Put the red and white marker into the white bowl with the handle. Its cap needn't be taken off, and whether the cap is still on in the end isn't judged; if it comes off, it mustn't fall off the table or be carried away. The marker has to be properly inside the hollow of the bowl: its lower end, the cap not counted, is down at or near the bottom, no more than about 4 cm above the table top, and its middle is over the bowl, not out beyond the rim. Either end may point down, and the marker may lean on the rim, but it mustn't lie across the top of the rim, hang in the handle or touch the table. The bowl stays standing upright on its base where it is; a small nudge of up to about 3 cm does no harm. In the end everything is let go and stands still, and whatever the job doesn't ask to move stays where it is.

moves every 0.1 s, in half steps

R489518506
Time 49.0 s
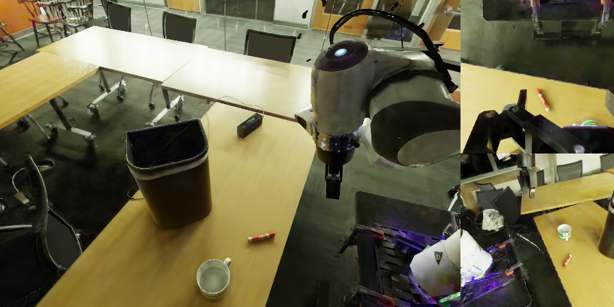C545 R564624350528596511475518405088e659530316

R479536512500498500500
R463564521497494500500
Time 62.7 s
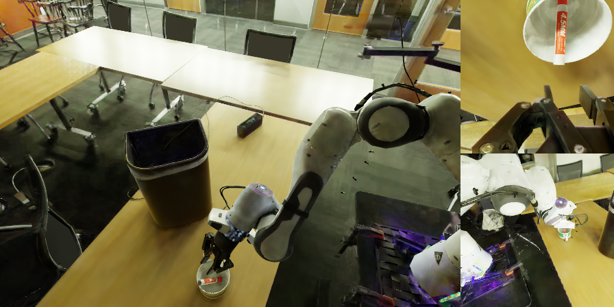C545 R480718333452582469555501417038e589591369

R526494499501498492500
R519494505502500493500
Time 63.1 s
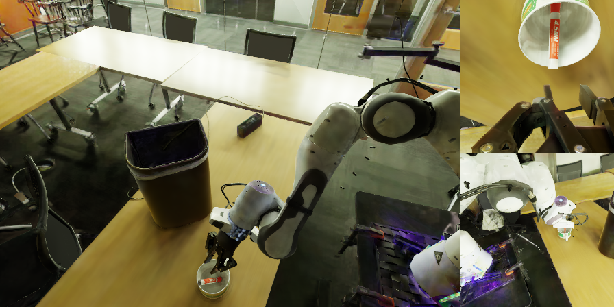C545 R483717334455584469556499417038e590588369

hold
R496504498
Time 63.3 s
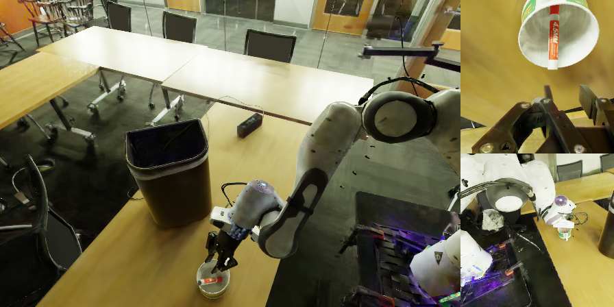C545 R483716334456584470556499417038e590587369

R495504497
R495504497
R495504497
R495504497
R493504498
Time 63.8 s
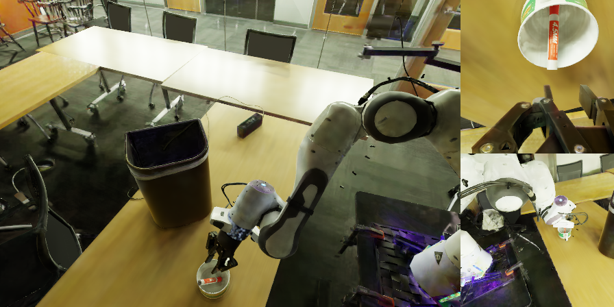C545 R484717334456584470556499417038e590587369

R493504498
R493502501
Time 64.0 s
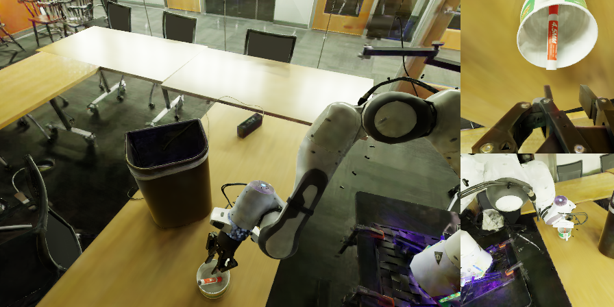C545 R484717333456584470556499417038e590587368

R493502501
R491502502
R494502502
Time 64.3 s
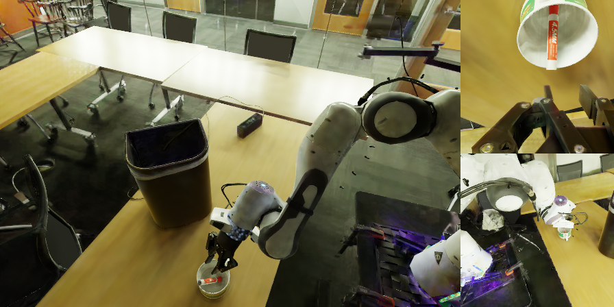C545 R483717334456584470556499417038e590587368

R493502501
R494502499
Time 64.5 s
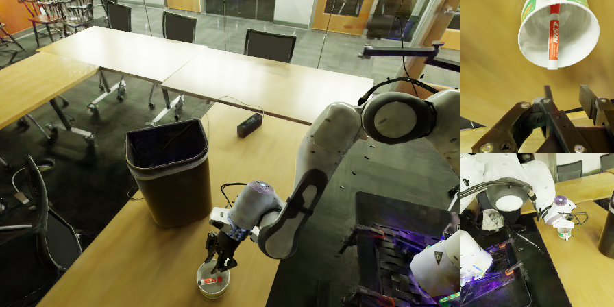C545 R483717334456584470556500417038e590587368

R497502500
hold
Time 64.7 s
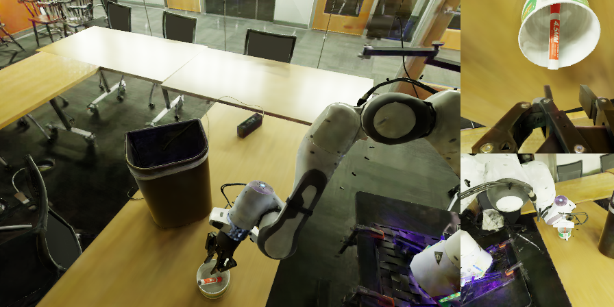C545 R483717334456584470556500417038e589588368

hold
hold
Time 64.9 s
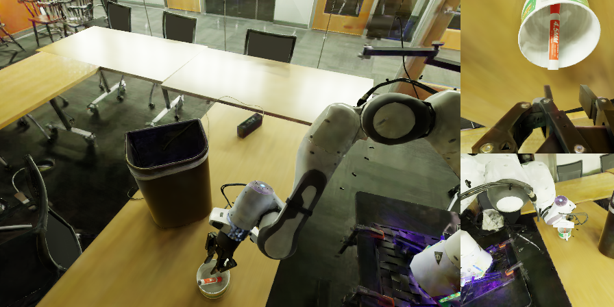C545 R483717334456584470556499417038e589588368

hold
hold
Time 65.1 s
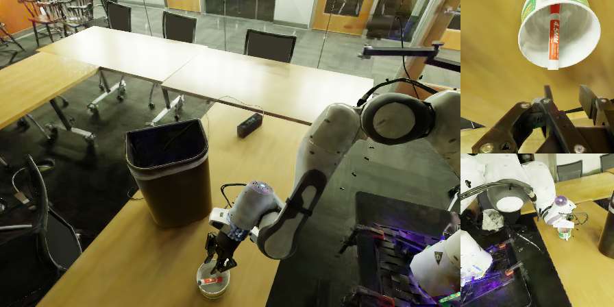C545 R483717334456584470556499417038e589588368

hold
hold
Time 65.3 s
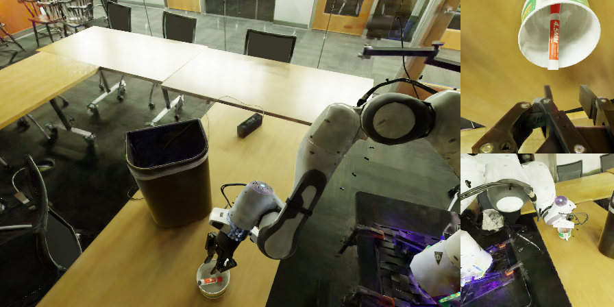C545 R483717334456584470556499417038e589588368

hold
hold
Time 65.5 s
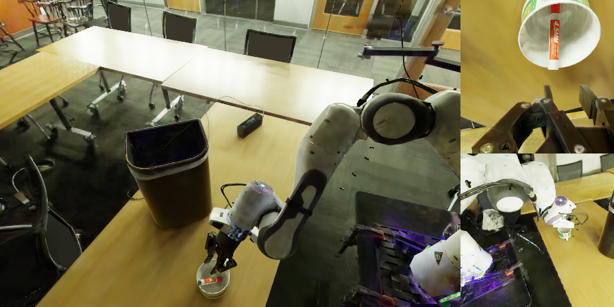C545 R483717334456584470556500417038e589588368

hold
hold
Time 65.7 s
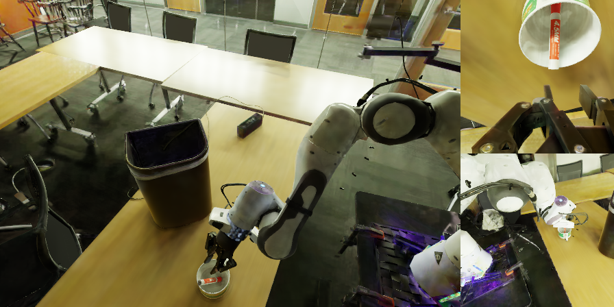C545 R483717334455584470556500417038e589588368

hold
hold
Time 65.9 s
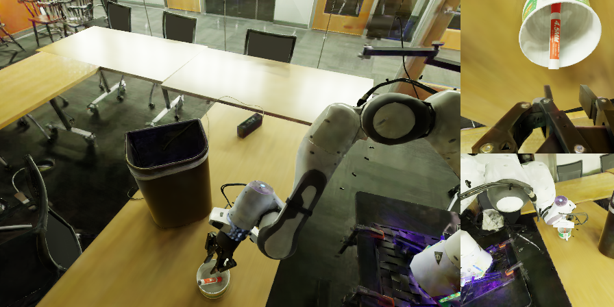C545 R483717334455584470555500417038e589588368

done
